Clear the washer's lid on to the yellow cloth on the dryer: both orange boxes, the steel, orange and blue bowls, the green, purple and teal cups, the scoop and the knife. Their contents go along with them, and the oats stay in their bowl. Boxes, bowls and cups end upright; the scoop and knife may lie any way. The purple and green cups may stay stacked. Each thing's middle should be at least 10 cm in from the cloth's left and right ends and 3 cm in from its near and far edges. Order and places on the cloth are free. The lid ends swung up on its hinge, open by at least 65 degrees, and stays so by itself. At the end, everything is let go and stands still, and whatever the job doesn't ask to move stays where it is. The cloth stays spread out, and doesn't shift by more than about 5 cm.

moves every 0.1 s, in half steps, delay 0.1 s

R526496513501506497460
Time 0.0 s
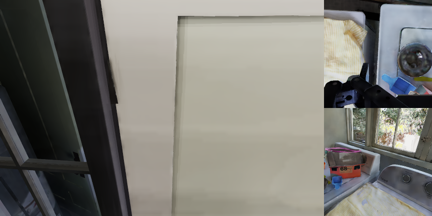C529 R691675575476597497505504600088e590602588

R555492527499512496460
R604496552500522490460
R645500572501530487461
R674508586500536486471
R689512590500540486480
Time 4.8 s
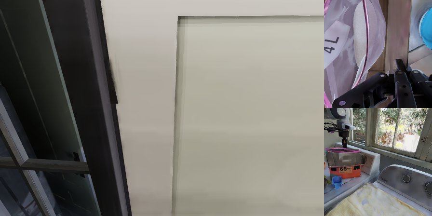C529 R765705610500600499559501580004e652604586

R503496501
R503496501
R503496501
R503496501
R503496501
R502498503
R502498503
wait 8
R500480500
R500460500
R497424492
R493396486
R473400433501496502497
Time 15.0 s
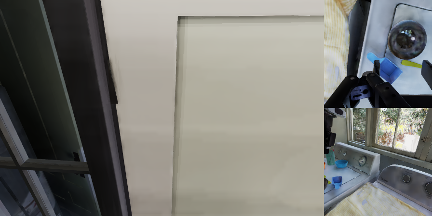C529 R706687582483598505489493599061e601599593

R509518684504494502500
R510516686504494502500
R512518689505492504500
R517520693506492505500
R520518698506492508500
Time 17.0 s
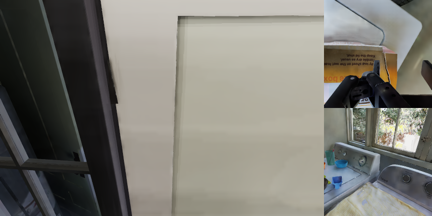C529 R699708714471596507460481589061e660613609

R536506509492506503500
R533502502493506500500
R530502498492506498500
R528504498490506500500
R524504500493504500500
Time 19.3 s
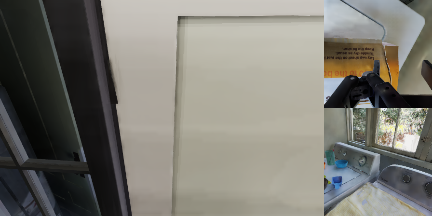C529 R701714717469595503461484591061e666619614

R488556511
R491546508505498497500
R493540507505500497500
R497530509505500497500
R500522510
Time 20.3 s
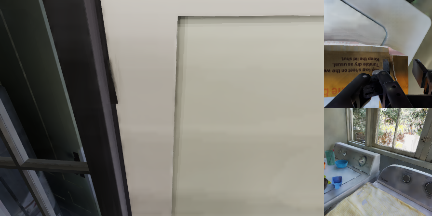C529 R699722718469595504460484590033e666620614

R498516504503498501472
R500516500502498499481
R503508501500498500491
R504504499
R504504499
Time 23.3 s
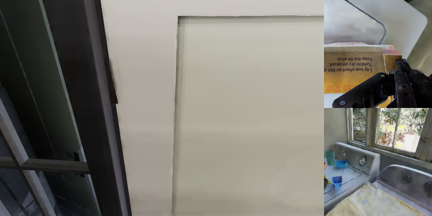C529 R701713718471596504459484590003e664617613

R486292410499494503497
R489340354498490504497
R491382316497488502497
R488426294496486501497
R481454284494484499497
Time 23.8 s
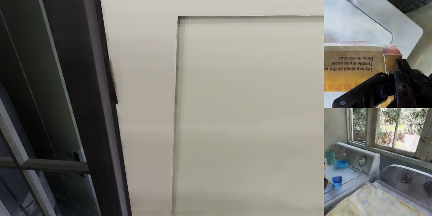C529 R705685701471596503453483587003e652607605

R476474283494484499497
R473482285494486499497
R472488288494486499497
R471492294495486496497
R472496298498486497497
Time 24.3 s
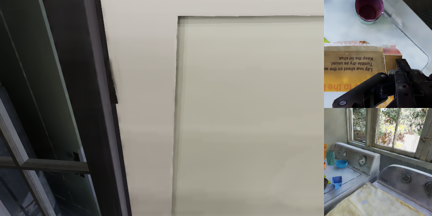C529 R708685661471596497443486581003e633599595

R472498302498486497497
R475500306497484495498
R481502308495484493497
R486504308496484491498
R490504310496484491498
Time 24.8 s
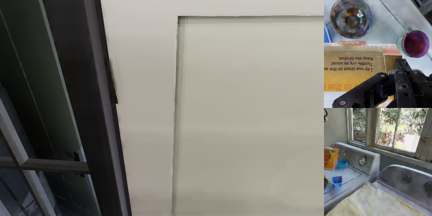C529 R708689627470595493436485575003e619597592

R491504309496482491497
R492504310495482489497
R494504312493482490497
R495504314493482490497
R495504314493482490497
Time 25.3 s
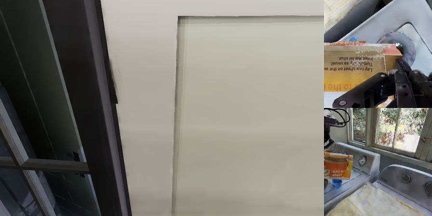C529 R708694586474596489427488567003e611597588

R496502315496484491497
R496502315496484491498
R498500314494484492498
R499500313494482492497
R504502312494482492498
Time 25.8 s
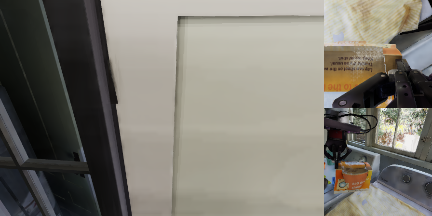C529 R707699552478596486420490559003e610597586

R505506311495484493498
R507506310494484495498
R509506306494484495498
R514502303494484495497
R516500299495484496498
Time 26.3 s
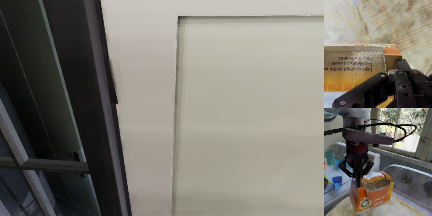C529 R704704517483597482413494549003e616597580

R518500295493484497498
R519502292493484497498
R520506291493484497498
R523508301495486496497
R526510314497488495498
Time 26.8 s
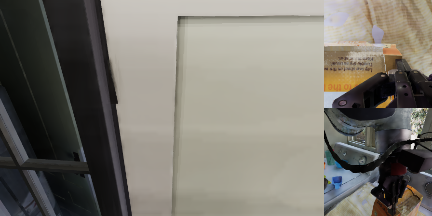C529 R701709477487597478407496537003e631599569

R531510330498488494498
R532510343498490494497
R534520370500492493498
R533528390500494493497
R533532428500496493497
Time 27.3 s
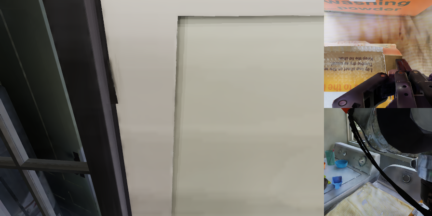C529 R699714451489596476404497529003e644605558

R534532462500500493497
R534528486502502492498
R533528502502502492498
R532520504503502493498
R532512507503504493498
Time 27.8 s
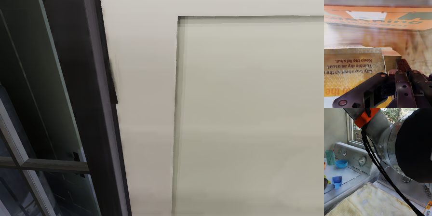C529 R699721442490596474404497527003e650610552

R530510508504504492518
R530510508504504492518
R530510508504504492515
R527506508503504493506
R523502506503504493500
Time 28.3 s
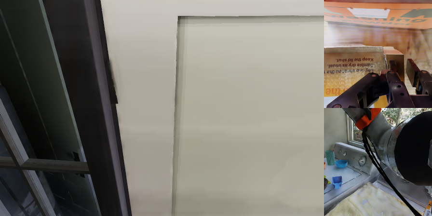C529 R700723443491596474404498527020e651610552

R521502505
R516500501
R507500500
hold
hold
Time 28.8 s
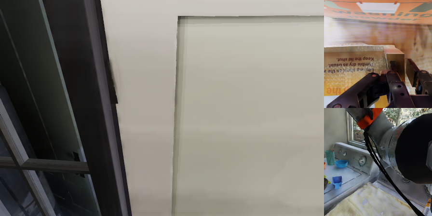C529 R703723443493597476404500528020e651611551

hold
hold
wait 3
R500470507
R503442515
R503390522
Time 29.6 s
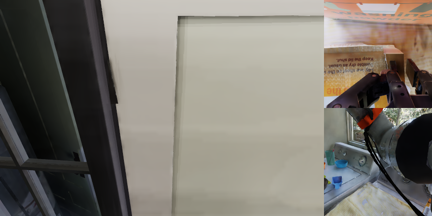C529 R703722443493597475404501528020e650610552

R502346530
R505350581502494503510
R510374630504490502510
R514422675507486503507
R516460701507484503500
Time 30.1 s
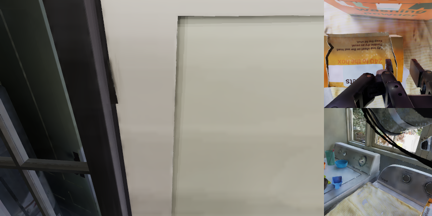C529 R710701451496597476404502526030e644605559

R509484713507484503500
R505494714507484503500
R500496710507484503500
R497496706506484501500
R497498702504484502500
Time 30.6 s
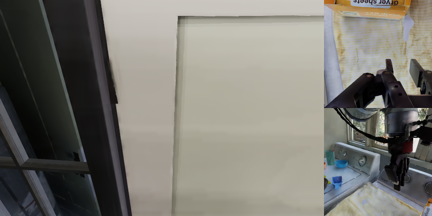C529 R720698486499598481401502517030e632599571

R497498699504484502500
R498500696504482502500
R500500693503482501500
R501500691504484499500
R503502690506484501500
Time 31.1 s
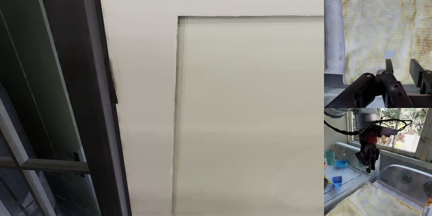C529 R728699522501599483400502506030e623597579

R505502689507486500500
R506502688507486500500
R507502685507486500500
R507502682507486503500
R508502680507486503500
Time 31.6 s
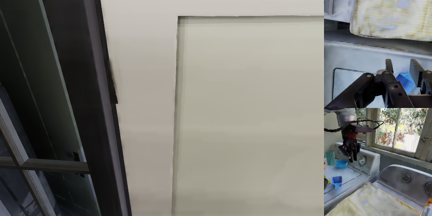C529 R736700558504599487400504496030e621597584

R511502677507486503500
R519502674507486503500
R526504674507486503500
R533506674508484504500
R538506673506484505500
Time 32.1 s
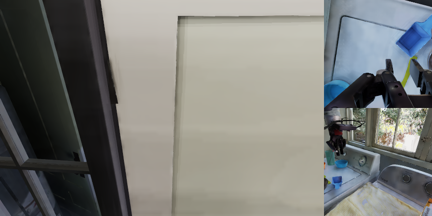C529 R740700590507599492401506487030e622597586

R541508674506486505500
R542508673506486505500
R543510674506486505500
R543510674506486505500
R545510673503486505500
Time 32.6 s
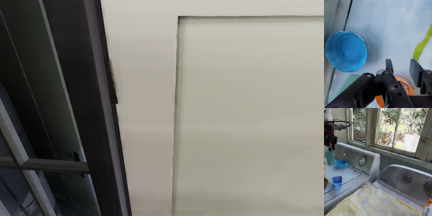C529 R748701628508600498403507476030e636599590

R545512671502484506500
R546516653501486504500
R547518638498486504500
R540522599497490502500
R532524568494492502500
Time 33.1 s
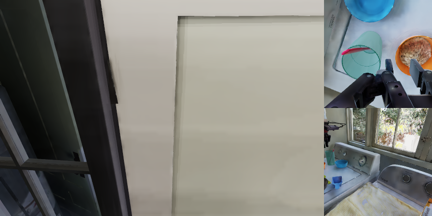C529 R755703661506600505405508468030e652605596

R522518531492496503500
R513510505491496501500
R507500493490498500500
R503496486490498500500
R497494485490498500500
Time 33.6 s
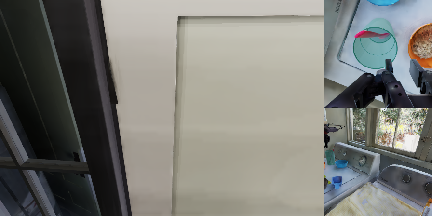C529 R759706669505600507406507467030e660610599

R497496485490498500500
R496498488492498498500
R497500492
R498500494
R500500493
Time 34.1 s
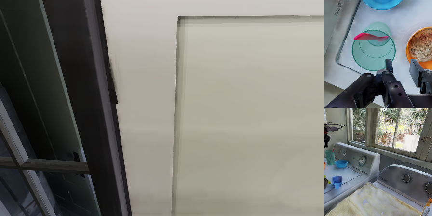C529 R758706668505600503406506465030e660610600

R501498494
R499498496
hold
hold
hold
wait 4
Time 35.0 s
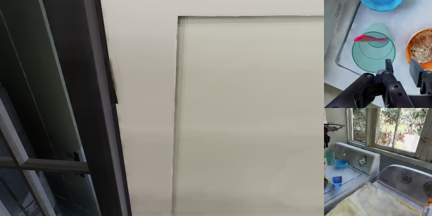C529 R758706667506600502406506465030e660610600

hold
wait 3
R499510496500488500500
R502516492500476500500
R508536490500466500500
R515552490503460501500
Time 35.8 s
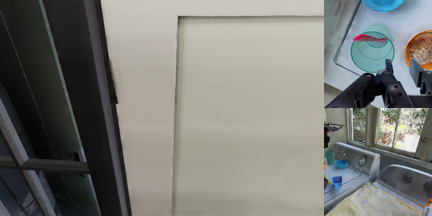C529 R758707667505600502408505460030e660610600

R519574496504470499500
R526592506506482498500
R524588510505490497500
R521578512505494497500
R518558512505494497500
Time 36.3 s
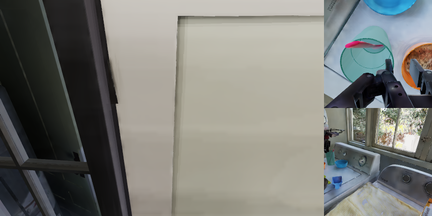C529 R758717665504600502414504449030e663612600

R516546509505496497500
R516530509505496497500
R516520509505498497500
R517514510504498495470
R517512510504498495470
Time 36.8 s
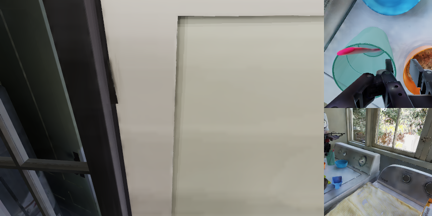C529 R758724665503600502415503448029e665614600

R517512510504498495473
R514512510505498497483
R513512508503498498493
R508512504
R506510505
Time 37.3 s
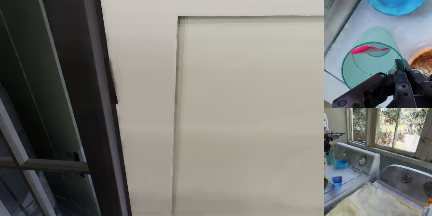C529 R760724666505600503415506448004e666614600

R505510504
R504510502
R502510503
R502510503
R502510503
R502510503
R502510503
R502510503
R502510503
R502510503
R502510503
R502510503
R502510503
R502510503
R502510503
R502510503
R502510503
R501510502
R501488502
R501466502
R501426502
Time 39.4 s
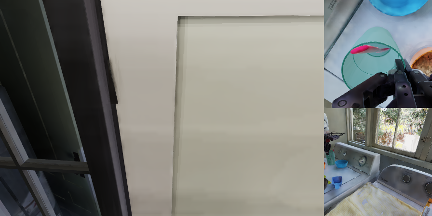C529 R760724666506600503415506447004e666614600

R499386503
R494338487499504503496
R483304473499506503496
R471320420501520504496
R461350374502530506496
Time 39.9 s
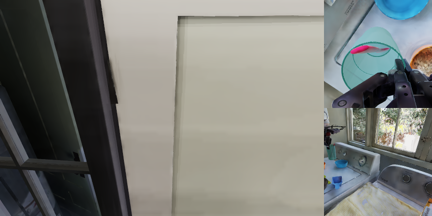C529 R764706664508600503415509449004e662611598

R453404331500540507496
R447446308500546507496
R438478302500548507497
R433492305502550506497
R433498313502550503497
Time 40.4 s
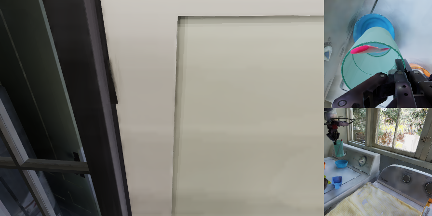C529 R763694633507600501405507470004e649603591

R438500319503552501497
R440502323504554499497
R443502327506554498497
R446502328506554498497
R450502330505554497497
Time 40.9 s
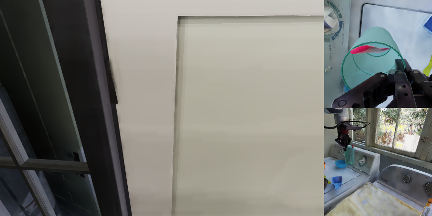C529 R757699595505600498400505500004e639599585

R452502333505554497497
R456502336505552497497
R459502336505552497497
R461502335505552497497
R465502334505552497497
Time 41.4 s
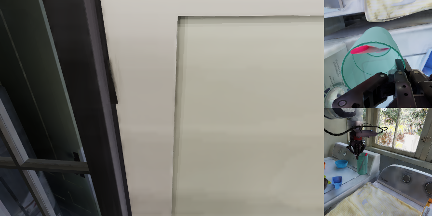C529 R751703559505600496405506530004e637599580

R471506335505552497497
R477510333503554498497
R483512332503554498497
R489510330504552499497
R495510328504552499497
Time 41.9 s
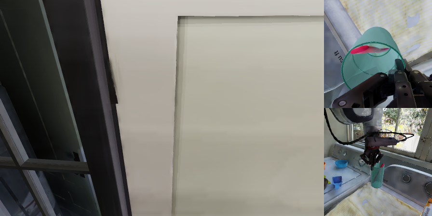C529 R743708524505600495419507558004e639600574

R499512327503552498497
R503514330505552497497
R507514349505548497497
R510514364505544497497
R514524398505534497497
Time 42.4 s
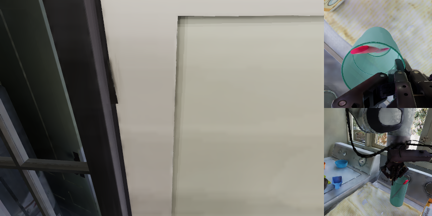C529 R738713491503600493439507579004e648605564

R517532423505528497497
R519534460505520497497
R517530486505514497497
R515522504505510497497
R514514512505508497497
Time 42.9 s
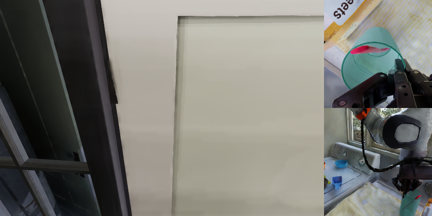C529 R738722478501600493448507585004e656611557

R512508514505508497497
R512508514505506497497
R512508514505506497527
R512508514505506497527
R512506514505506497524
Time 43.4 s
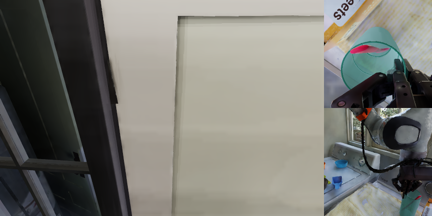C529 R738723478501600493449507585011e656611557

R510498515507506495514
R509488513504506495506
R507484510
R505484507
R501484504
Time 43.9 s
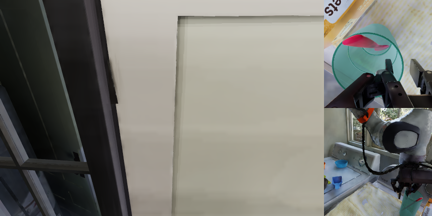C529 R739726479503600495451506587031e657612556

R498488504
R495492503
R495498503
R493502505
R493504505
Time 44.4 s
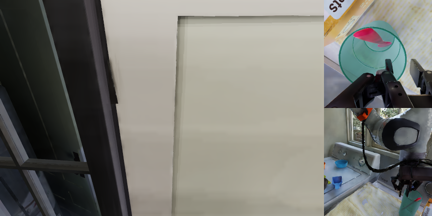C529 R740723479504600494451507587031e657611557

R493504505
R493504505
R495502503
R497500502
hold
hold
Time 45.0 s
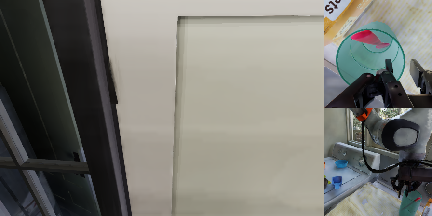C529 R739724480503600495451506587031e656611557

hold
R498468501
R497438502
R495388503
R497350502
R481378550498498501540
R465422597497496502540
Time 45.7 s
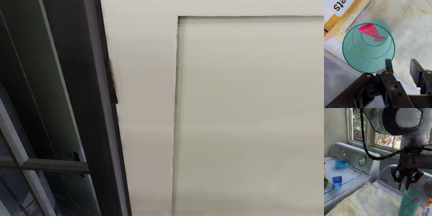C529 R739710482504600497452505587032e651607561

R447476641498496504540
R435512669498494504540
R427524679497494502536
R428524677493494500527
R428520674492494498518
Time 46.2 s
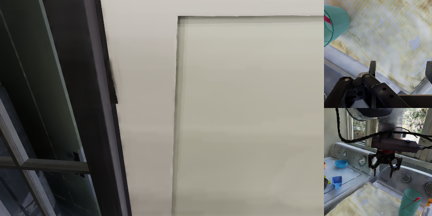C529 R731705509501600500449500586075e636600572

R431516670492494496509
R434514668492494496500
R434514665491494494500
R438514663491494494500
R439514662492494491500
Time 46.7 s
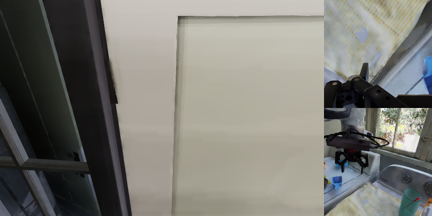C529 R720709541498600501447498585088e619597582

R442512662493496490500
R446512664496496491500
R448512667496498491500
R451512668498498490500
R451512668498496490500
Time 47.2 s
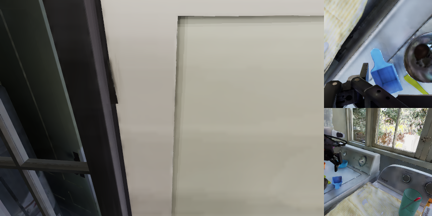C529 R707713574497600500444498583088e601599589

R453510667499496491500
R454510666499496491500
R457512669499496491500
R458514671500496493500
R459518672500496493500
